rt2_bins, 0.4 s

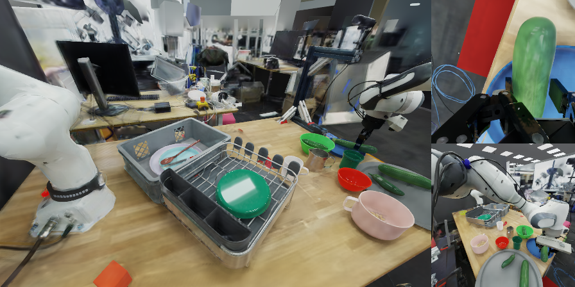R 679 -338 41, 1 1 -100, -39 92 0, 46. Camera 193 573 520, 80 -25 -55, -28 -96 2

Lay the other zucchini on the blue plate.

0 97 127 155 132 121 136 75
